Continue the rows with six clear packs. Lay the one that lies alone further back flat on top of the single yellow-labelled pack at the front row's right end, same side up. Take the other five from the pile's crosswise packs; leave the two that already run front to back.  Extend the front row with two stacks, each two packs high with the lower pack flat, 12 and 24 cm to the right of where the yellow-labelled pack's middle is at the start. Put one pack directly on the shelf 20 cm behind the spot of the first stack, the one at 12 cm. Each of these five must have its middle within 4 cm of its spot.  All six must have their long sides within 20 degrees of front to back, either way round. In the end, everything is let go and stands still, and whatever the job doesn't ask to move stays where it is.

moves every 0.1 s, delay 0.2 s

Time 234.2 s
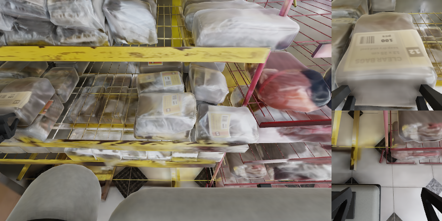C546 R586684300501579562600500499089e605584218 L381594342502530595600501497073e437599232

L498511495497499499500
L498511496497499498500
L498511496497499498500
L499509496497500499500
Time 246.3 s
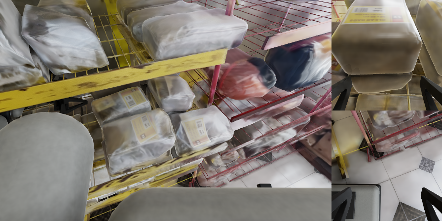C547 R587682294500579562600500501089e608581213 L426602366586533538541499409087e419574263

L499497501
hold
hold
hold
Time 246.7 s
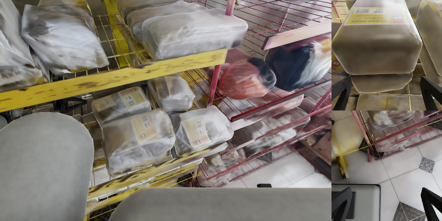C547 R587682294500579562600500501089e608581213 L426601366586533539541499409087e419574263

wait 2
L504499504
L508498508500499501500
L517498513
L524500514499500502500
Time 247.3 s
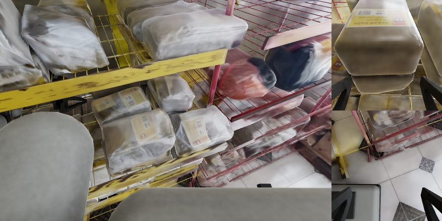C547 R587682294500579562600500501089e608581213 L425600368585533541543501410087e419573264

L519502509e498494503
L516502506e498494502
L514502505
L511500505500500500495
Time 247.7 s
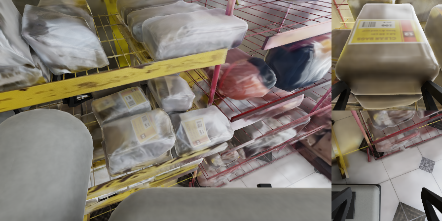C547 R587682294500579562600500500089e608581213 L432600372584534541544500410087e419572265

L510500503499501500495
L507502501499501500476
L507503500499501500479
L507503500499501500467
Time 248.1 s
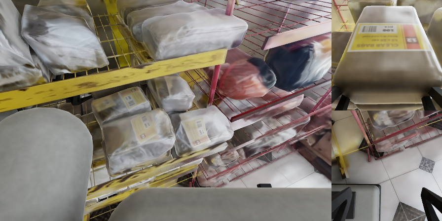C547 R587682294500579562600500501089e608581213 L434599374584534542544501410073e419572266

L508503500499501500476
L507503500499501500460
L507503499499501500460
L506503499499501500460
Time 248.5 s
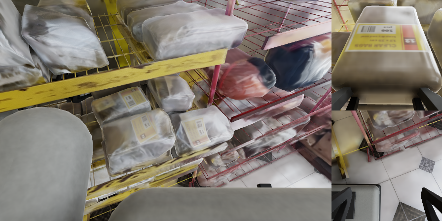C547 R587682294500579562600500501089e608581213 L434599374584535542545501410060e419572266

L506503499
L505503499
L503502498500501498490
L500500497501501496490
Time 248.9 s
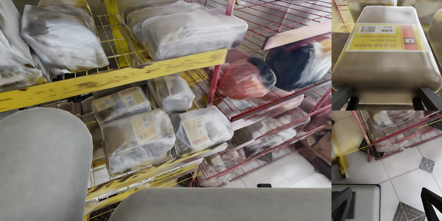C547 R587682294500579562600500501089e608581213 L434599374584535542544501410060e419572266

L496498496502501495490
L493497496502500494490
L493497495502500494490
L493497497502499495490
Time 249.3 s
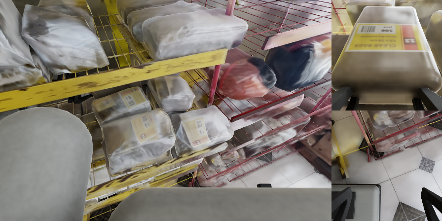C547 R587682294500579562600500501089e608581213 L435599373586530541543500410060e420573266

L493496497503499495490e498496500
L492495497503500495490e498495500
L494494498502500497490
L495494500
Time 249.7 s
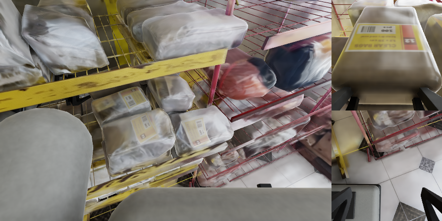C547 R587682294500579562600500501089e608581213 L433599372588522542543500410060e420574266

L497494501
L497495501
L497494501
L497494501
L498495501
L499496501
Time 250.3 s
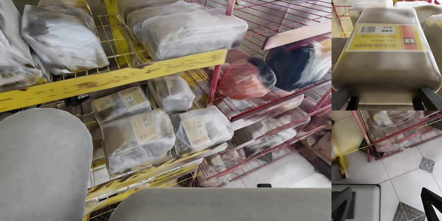C547 R587682294500579562600500501089e608581213 L433599372588522542543499410060e420573266

L500496501
L500496501
L500497500
L500497500
L501497500
L501498500
L501498500
hold
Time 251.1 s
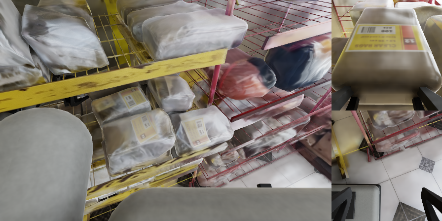C547 R587682294500579562600500501089e608581213 L432599372588522542543499410060e420573266

hold
L497499499501497499490
L494499497501494499490
L487501491501488498490
L482503486500484497490
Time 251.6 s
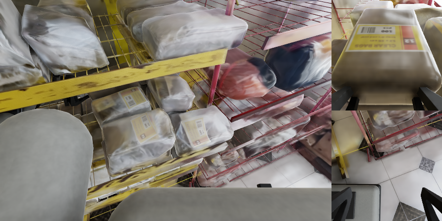C547 R587682294500579562600500501089e608581213 L432597371587520545546501411060e420574262

L481507478500481497490
L484511471499481497490
L488512465498481498490
L489513462497481499490
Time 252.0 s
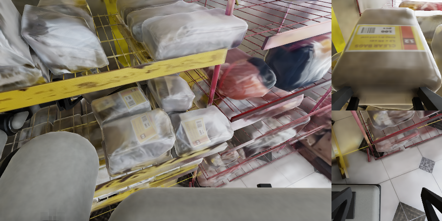C547 R587682294500579562600500501089e608581213 L425595365574514566567502426060e419579247

L493511473498488499490
L492510473498488498490
L488506470499483499490
L491501476500487499490
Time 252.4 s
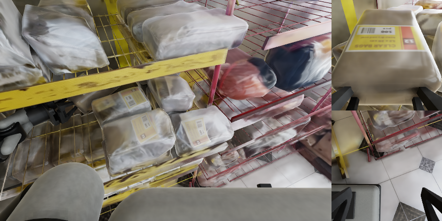C547 R587682294500579562600500501089e608581213 L421598354559516579580500440060e423584229

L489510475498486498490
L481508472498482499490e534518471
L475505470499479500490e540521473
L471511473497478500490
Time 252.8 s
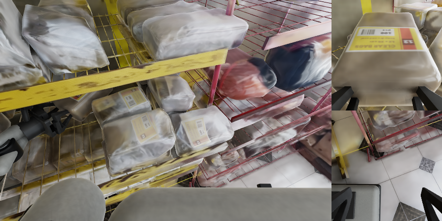C547 R587682294500579562600500501089e608581213 L417597344542514590591500458060e432589218

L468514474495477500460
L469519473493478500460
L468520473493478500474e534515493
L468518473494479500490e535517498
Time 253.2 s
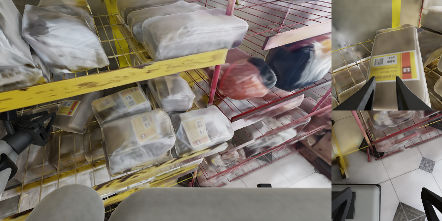C547 R587682294500579562600500501089e608581213 L407598336514516598599499485010e443595211

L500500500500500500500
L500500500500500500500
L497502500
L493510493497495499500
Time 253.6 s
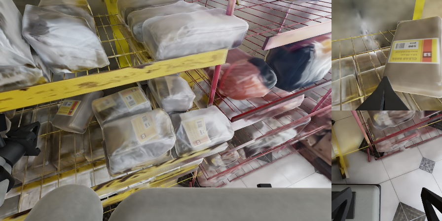C547 R587682294500579562600500501089e608581213 L403597333505517599600500495000e451598210

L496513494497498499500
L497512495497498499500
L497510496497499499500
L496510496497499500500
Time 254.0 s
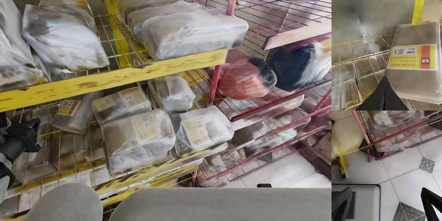C547 R587682294500579562600500501089e608581213 L402597332502516599600500498000e450598211

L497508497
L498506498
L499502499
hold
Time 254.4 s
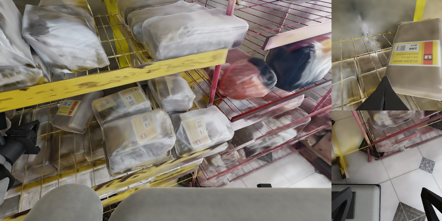C547 R587682294500579562600500501089e608581213 L401599331501518598600500499000e450598210

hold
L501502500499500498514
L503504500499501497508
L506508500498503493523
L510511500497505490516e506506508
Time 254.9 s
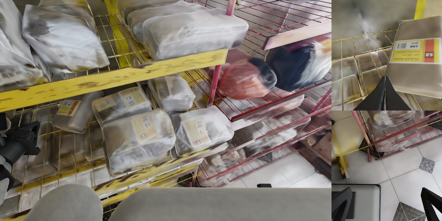C547 R587682294500579562600500501089e608581213 L401600331501520598600499499008e451599211

L512514501496506488532e507507509
L512512502497505488523
L511511502497505489534
L511509502497505490523
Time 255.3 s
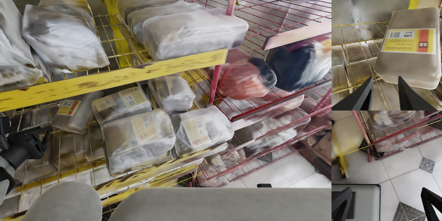C547 R587682294500579562600500501089e608581213 L404607330511525596599484493042e452600212

L508506502498504492513
L508503503499504494520e503505509
L508503503499504495519e505506510
L506502503499503495511
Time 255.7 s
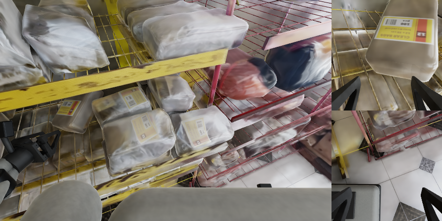C547 R587682294500579562600500501089e608581213 L408611329519528594596473489071e452600213

L505504502499503495500
L504501502500502496500
L505500503500502496508
L506500503500502496508
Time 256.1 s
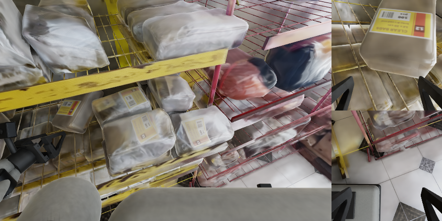C547 R587682294500579562600500501089e608581213 L408614329522529593594467488082e452601215

L505500503500502497505e503503507
L504498503e503503506
L501495503
L501496502
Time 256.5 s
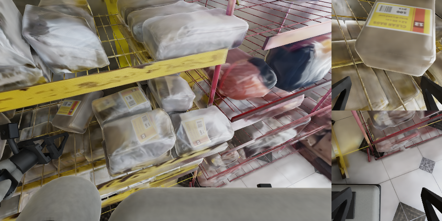C547 R587682294500579562600500501089e608581213 L410615330525529592592464486088e452602216

L501496502
L501496502
L501497501
L501498501
hold
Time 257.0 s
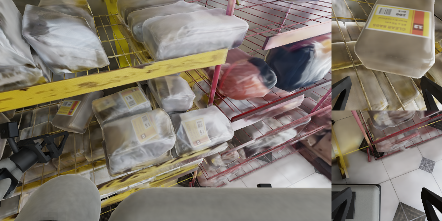C547 R587682294500579562600500501089e608581213 L410614330525529592592464486088e452602217

L502498504500502501500
L503498506500504501500
L507499513499508502500
L508500518498511503500
L510500521499513503500
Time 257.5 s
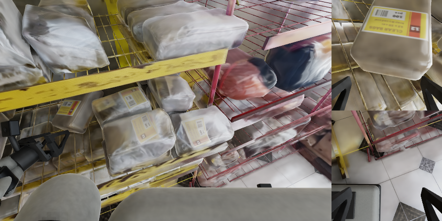C547 R587682294500579562600500501089e608581213 L411614332530529591591464482088e450601219

L509500521500513503500
L507502517500511503496
L505502513500508502500
L503501509500505501494e494498510
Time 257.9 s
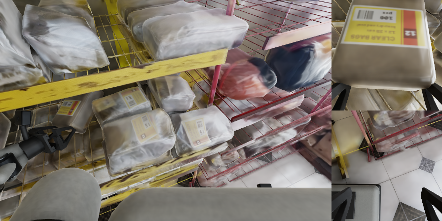C547 R587682294500579562600500501089e608581213 L415615339544531585588466467088e443599223

L502501505500503501500
L500499504500501501478
L502498503500501501479
L502498503500501500467
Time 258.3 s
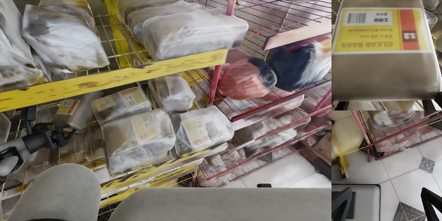C547 R587682294500579562600500501089e608581213 L416615342547531582587467463073e440598226

L502498504500501500476
L502498503500500500460
L502498502500500501460
L502498502500501501460
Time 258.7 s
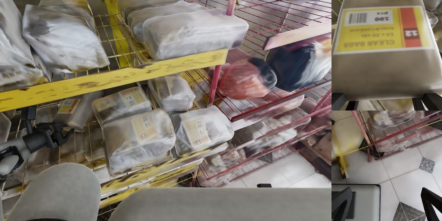C547 R587682294500579562600500501089e608581213 L416615342547531582587466463061e440598227

L502498502
L501498502
L501495501500499500490
L500491501500498500490
L499484499500495503490
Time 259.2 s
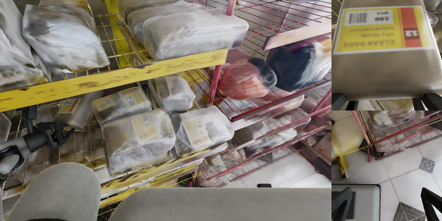C547 R587682294500579562600500501089e608581213 L416615342547532582587466463061e440598227

L496480498500493505490
L493480495499491509490
L491485493497489512490
L490489491496489514490
